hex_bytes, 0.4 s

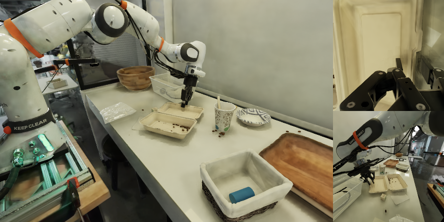R 81 399 841, -27 91 -32, 40 41 82, 35. Camera 430, -2 45 89, 100 5 0

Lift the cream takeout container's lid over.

7FE8067F88008008009E1
